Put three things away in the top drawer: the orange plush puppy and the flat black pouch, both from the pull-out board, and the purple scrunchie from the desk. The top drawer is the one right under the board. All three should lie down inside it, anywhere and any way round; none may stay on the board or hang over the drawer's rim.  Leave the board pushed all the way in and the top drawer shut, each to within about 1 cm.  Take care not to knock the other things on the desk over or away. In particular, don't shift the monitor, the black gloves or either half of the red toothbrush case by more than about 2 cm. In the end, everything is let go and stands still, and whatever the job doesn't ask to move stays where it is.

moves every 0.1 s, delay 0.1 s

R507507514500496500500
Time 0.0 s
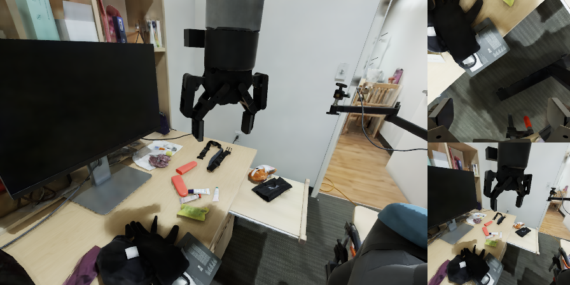C527 R506537328500600500590500543085

R514514528500493500500
R524526550500487500500
R533535568500483500500
R540542581500480500500
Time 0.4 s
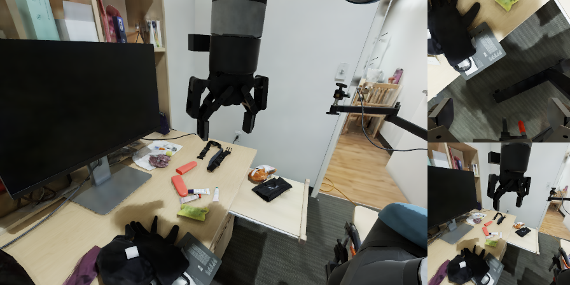C527 R508539334500600500588500548085

R544547588500478500500
R547549592499477500500
R548550593499476500500
R549551594499476499500
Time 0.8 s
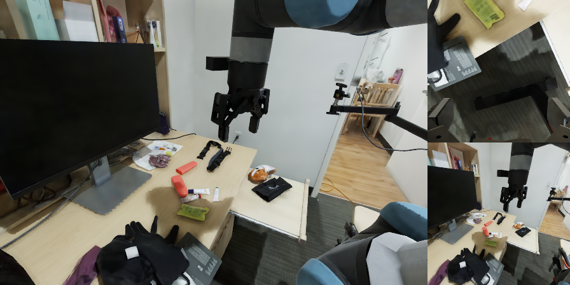C527 R518549355500600501578500563085

R549551594499475499500
R549552594499476500500
R549552594499476500500
R549552594499476500500
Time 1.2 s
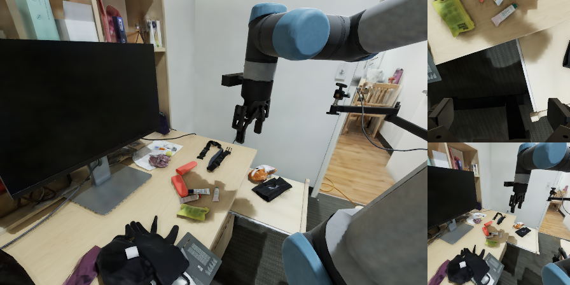C527 R529561378500600500564500577085

R549551595499476500500
R547550593500476500500
R546549591500476500500
R539542578500480500500
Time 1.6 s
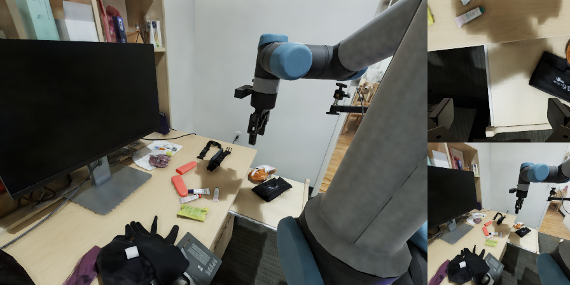C527 R540573400500600500547500588085

R533535564500483500500
R523524543500489500500
R515515527500493500500
R508509514499497500500
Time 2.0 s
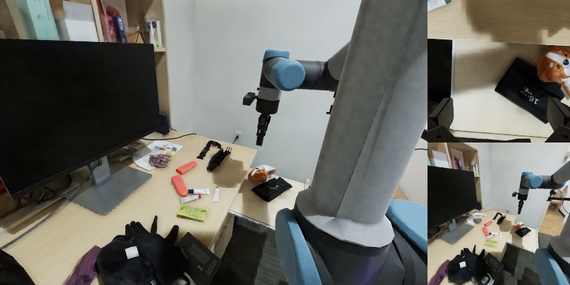C527 R548581417500600500533500594085

R504505507
R502503503
R502502501
R501502500
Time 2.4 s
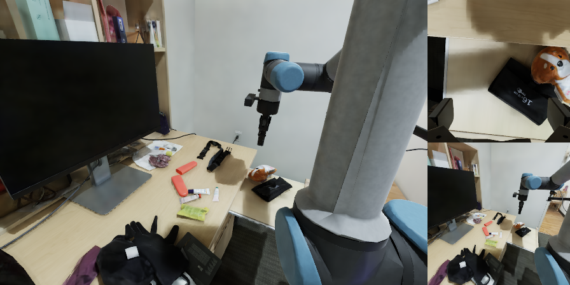C527 R550582419500600500531500595085

hold
hold
hold
hold
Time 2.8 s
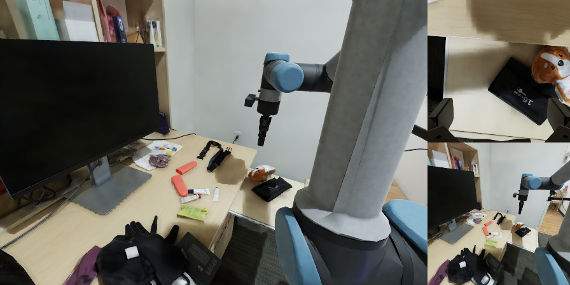C527 R550583419500600499531501595085

hold
R505510507502492500500
R511521515504484500500
R519538527508470499500
R526552537510458499500
R532563544511453498500
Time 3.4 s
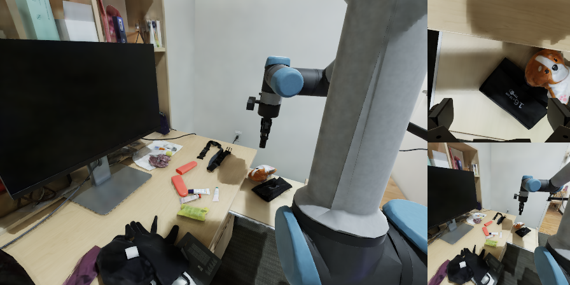C527 R552587423500600503520498598085

R535570549511452497500
R536575551512452496500
R536578553512452495500
R532579550510459495500
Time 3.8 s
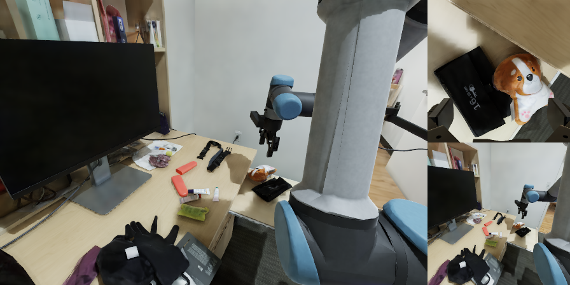C527 R560603434499599512480488597085

R528578548509465496500
R520567540506475497500
R514556532505483498500
R508538522503490499500
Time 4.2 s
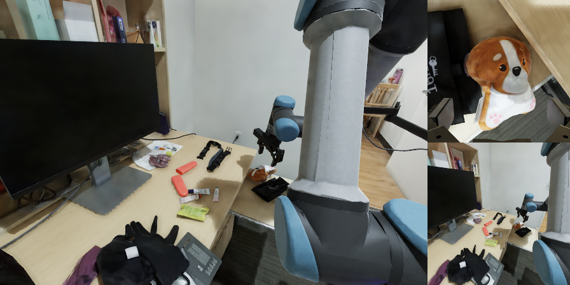C527 R567621446498598519452483586085

R505523513502494499500
R502513508501497499500
R501506504
R500503502
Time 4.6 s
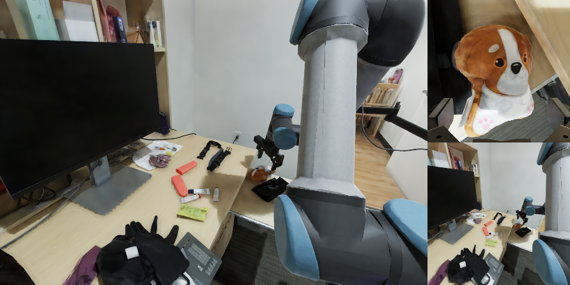C527 R569628450498598520446482582085

hold
hold
hold
hold
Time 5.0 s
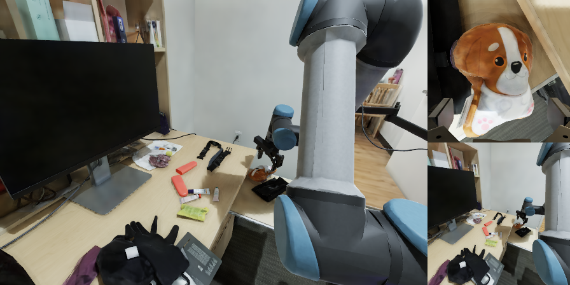C527 R569629450498598521446482582085

hold
R499514503
R499529506500501501500
R499539508
R498544509
R498540508
R498534507
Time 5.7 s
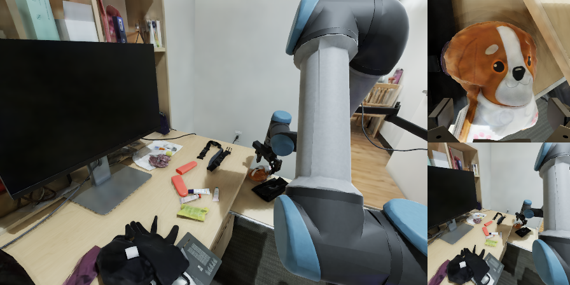C527 R569637452498598521446481582085

R499524505
R499515503
R499509502500500500460
R499505501500500500460
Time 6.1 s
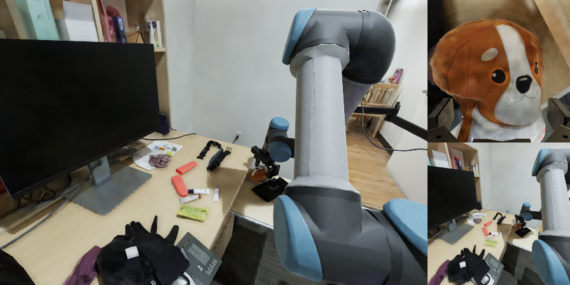C527 R569643453498598521446481582085

R499502500500500500460
hold
R500500500500500500460
R500500499500500500460
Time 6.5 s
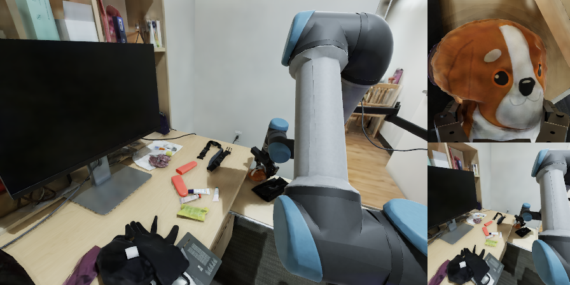C527 R568644454498598521446481582059

R500500499500500500460
R500500499500500500460
R502484495
R505468491
R501442483
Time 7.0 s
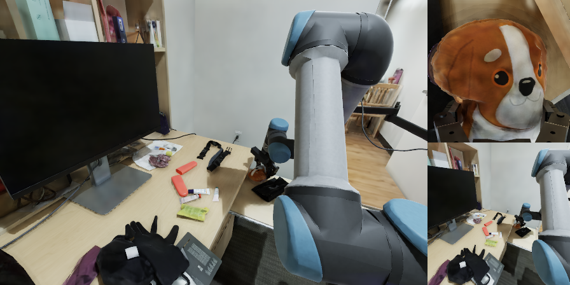C527 R568643453498598521446481582060

R498421476500499500490
R489413478500497500490
R482412483500495500490
R472430507500487500490
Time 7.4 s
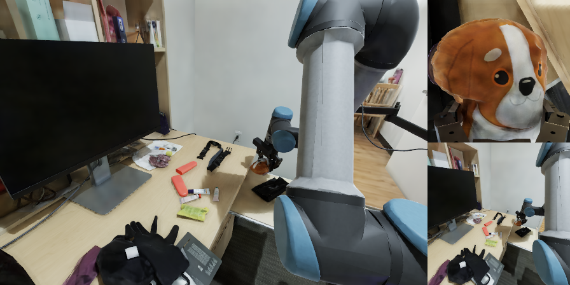C527 R568628449497598520446482582060

R463447530500479500490
R455466556500471500490
R449478576500465500490
R449493582500462500490
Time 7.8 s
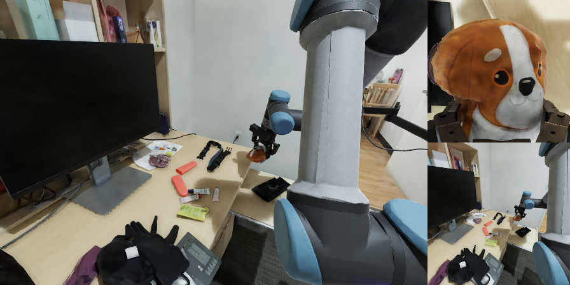C527 R560614454495598519434482573059

R450504582501461501490
R461521565501470501490
R471536549501480501490
R481540531500488500490
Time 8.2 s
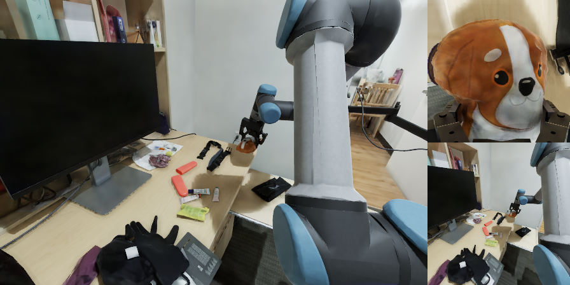C527 R549615473489598517416481550059

R489539517500494500490
R494529509500497500525
R497519505500499500525
R499510503500499500525
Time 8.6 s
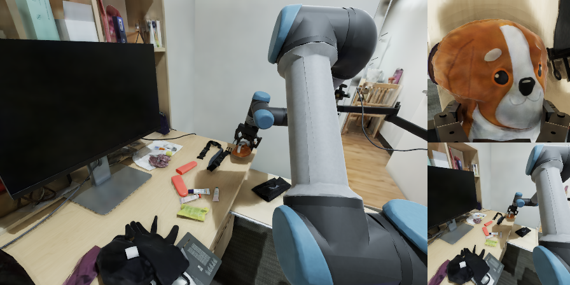C527 R545624478487598516412481544059

R499505502500500500525
R500502502500500500521
R500501501501500500506
R500500501
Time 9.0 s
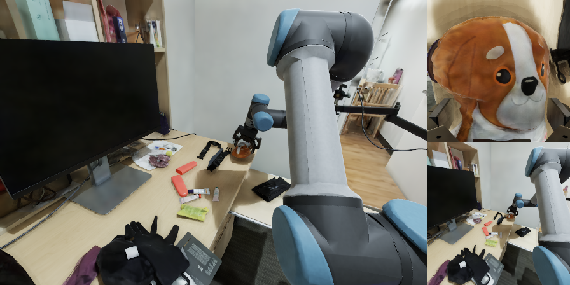C527 R545626479487598516412482544084

hold
hold
hold
hold
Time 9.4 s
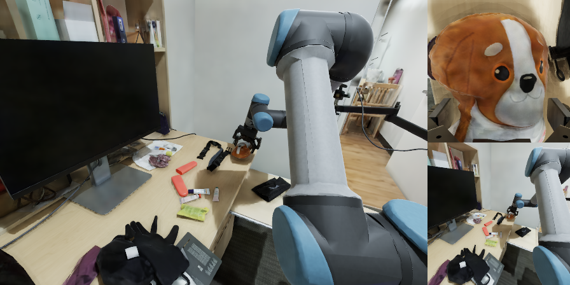C527 R545626479487598517412481544085

R502485496
R504470494
R509451485
R513436478
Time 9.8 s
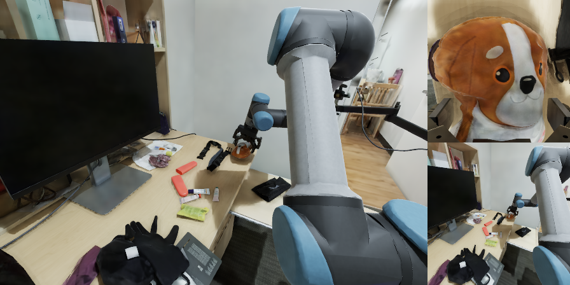C527 R545624478487598517412481544085

R521442458497506499500
R528453441494512498500
R534470425492517498500
R538485413491521497500
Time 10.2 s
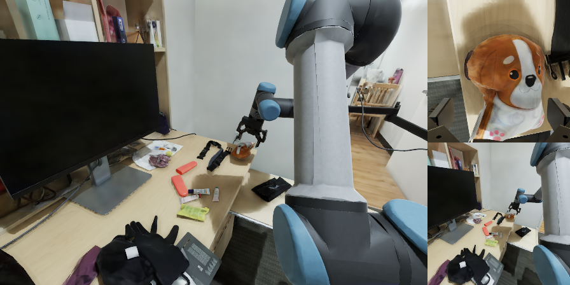C527 R549611469489598515414483547085

R540496407491522496500
R540504403491522496500
R541510402492522496500
R541513402492521496500
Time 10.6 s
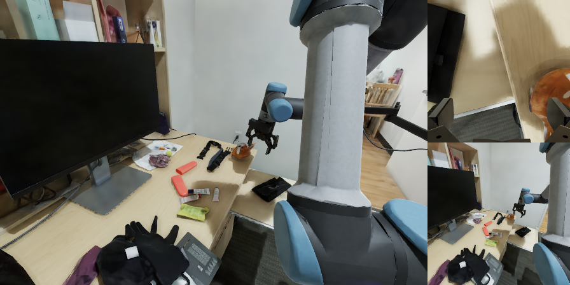C527 R558610448493599509423489563085

R538524413493520496500
R535533424493518496500
R528550448495515496500
R522563469496511497500
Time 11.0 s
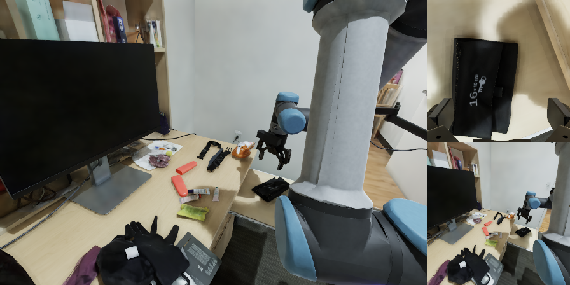C527 R566616426497600503434496575085

R515562486498508498500
R511557497499505498500
R507541500499504499500
R505526501
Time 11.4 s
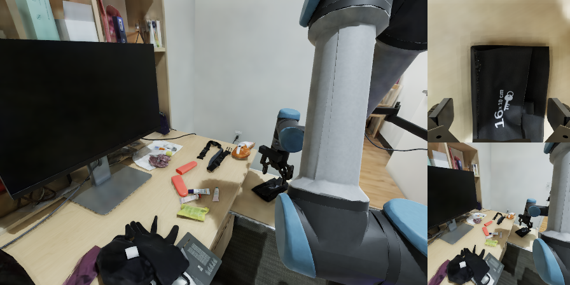C527 R570630421499600500439499580085

R504514502
R503506502
R503502502
R502500502
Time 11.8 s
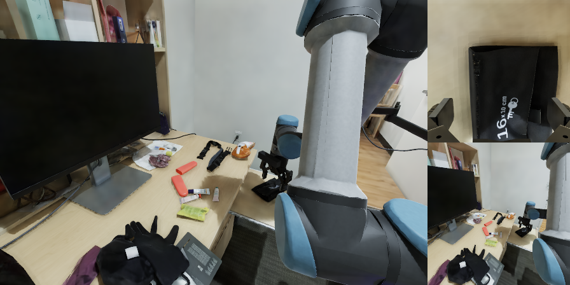C527 R571635421500600500441500581085

R502499502
R501499501
hold
hold
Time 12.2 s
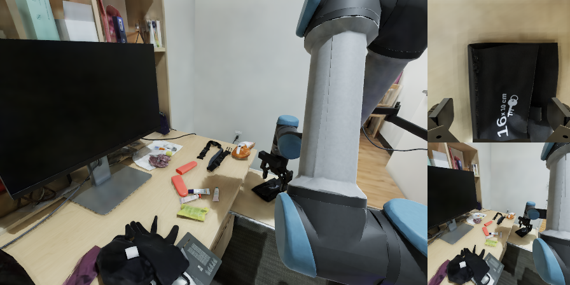C527 R571635421500600500441500581085

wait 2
R501511501
R502523502
R503529502
R502532502
R502529501
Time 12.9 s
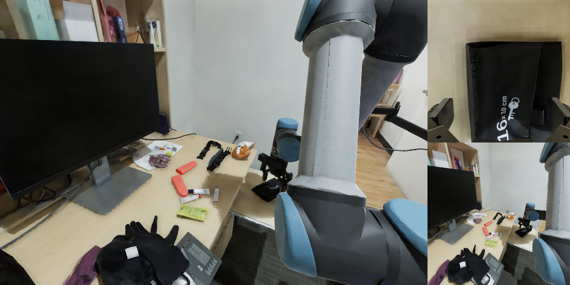C527 R572639421500600500441500581085

R501526501
R500519500
R500512500
R500508500500500500460
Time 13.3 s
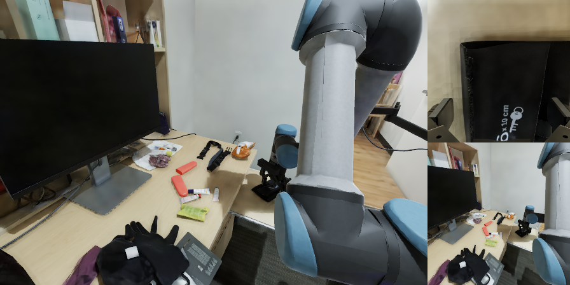C527 R572645422500600500441500581085

R500505500500500500460
R500503500500500500460
R500502500
R500501500500500500460
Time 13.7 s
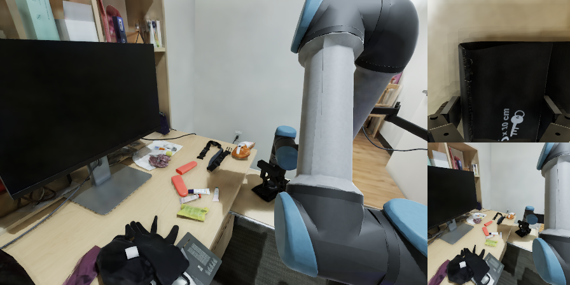C527 R572647422500600500441500581063

R500501500500500500460
R500501500500500500460
R500501500500500500460
hold
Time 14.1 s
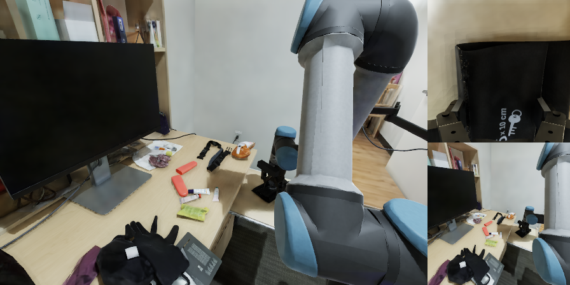C527 R572647422500600500441500581056

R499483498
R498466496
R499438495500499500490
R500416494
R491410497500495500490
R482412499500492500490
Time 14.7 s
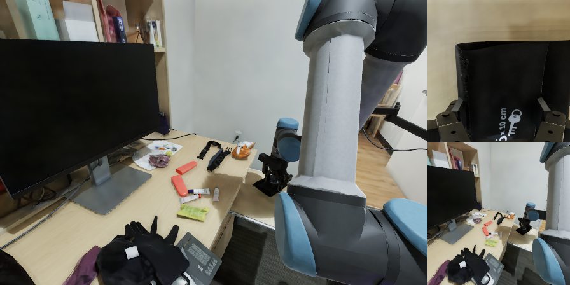C527 R572635421500600500441500581056

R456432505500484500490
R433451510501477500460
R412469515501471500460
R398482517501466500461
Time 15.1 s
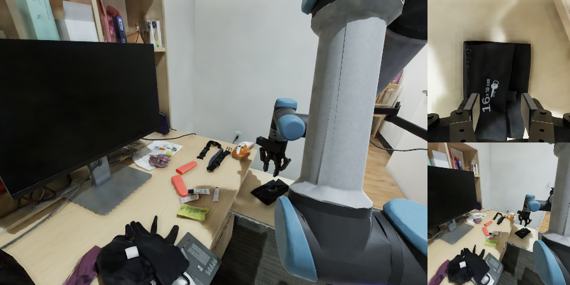C527 R564619422500600499432500574032

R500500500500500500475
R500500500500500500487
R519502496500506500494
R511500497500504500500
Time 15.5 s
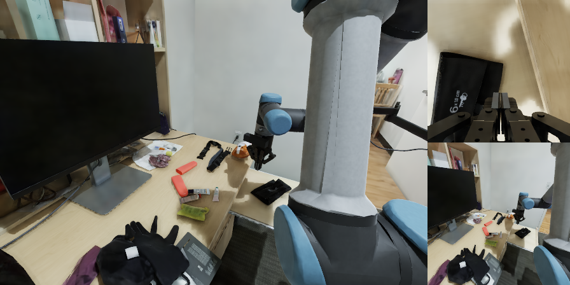C527 R554617424500600500424500565001

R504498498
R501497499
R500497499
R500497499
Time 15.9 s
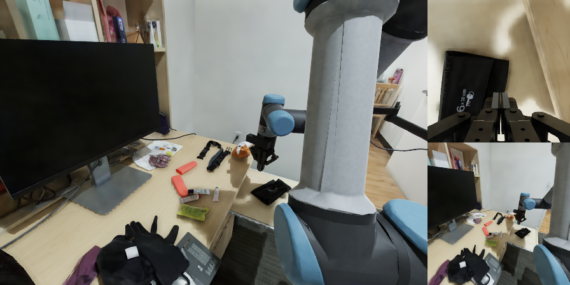C527 R555617424500600499426500567001

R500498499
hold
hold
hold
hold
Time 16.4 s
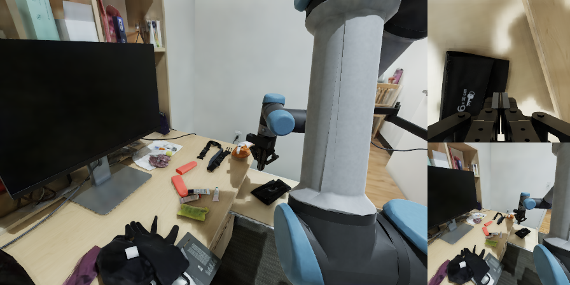C527 R555616424500600500426500567001

hold
R504503499500502500514
R508506497500503500510
R515510494500506500527
R520514492500508500527
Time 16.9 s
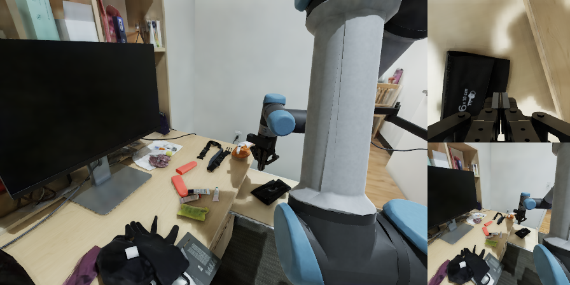C527 R556617423500600500426500568007

R523518490500510500532
R525520488500511500534
R525522488500512500538
R525524488499512500534
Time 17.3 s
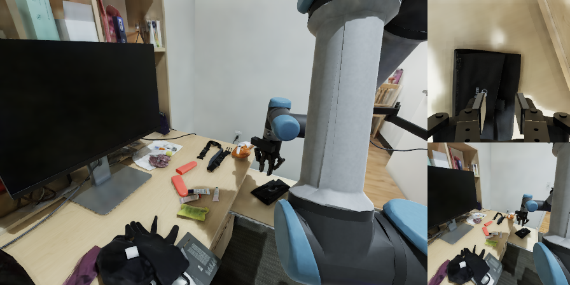C527 R561620421500600501432500573035

R525530488499510500537
R524536488499509500533
R520538490499506500526
R516539491500504500522
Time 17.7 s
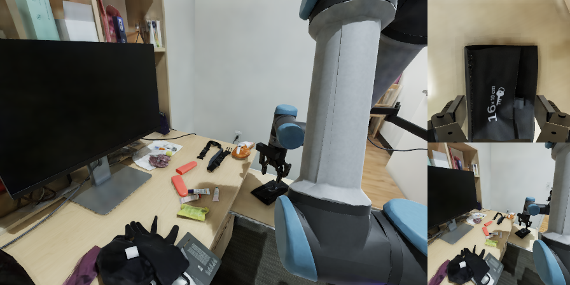C527 R567626419500600500439500579069

R511530494500502500509
R506521496500501500506
R503513497
R501508498
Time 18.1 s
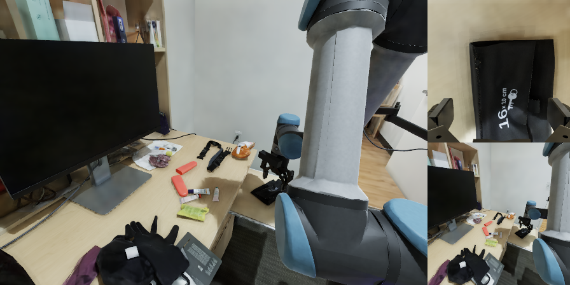C527 R570633417500600501441499581085

R500505498
R500504498
R500503498
R500502499
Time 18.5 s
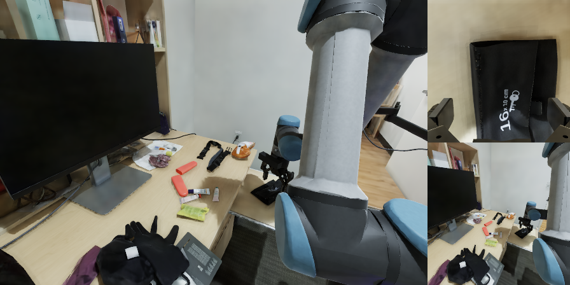C527 R571634417500600501441499581085

hold
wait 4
R500512503500499500500
R500524505499498500500
R500531505
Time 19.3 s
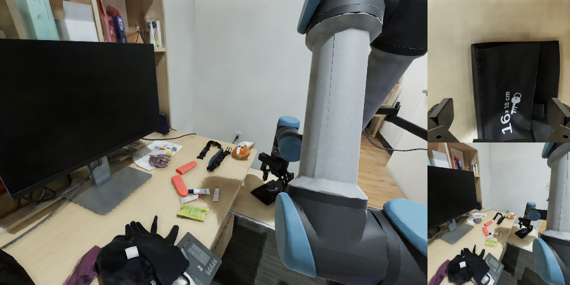C527 R571636417500600500441500580085

R499534505
R499530504
R499526503
R499518502
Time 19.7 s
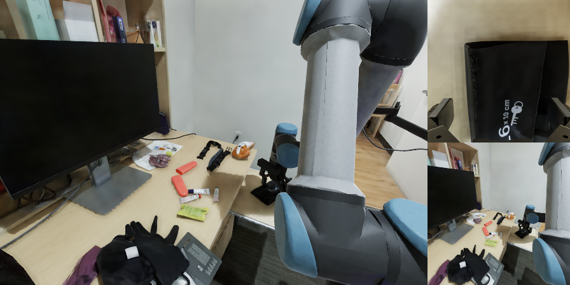C527 R571643418500600499440501580085

R499511502
R499507501501499500460
R499504501501499500460
R499502501501499500460
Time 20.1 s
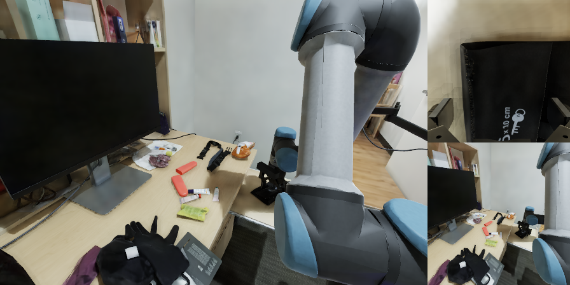C527 R571647418500600499439501580085

hold
R499501500500500500460
R499500500500500500460
R499498499500500500460
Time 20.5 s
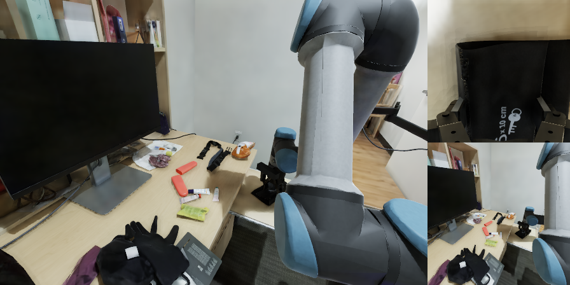C527 R571647418500600500439500579056

R499498499500500500460
R499498499
R499498499
R499498499
R499498500
R499498500
R499498500
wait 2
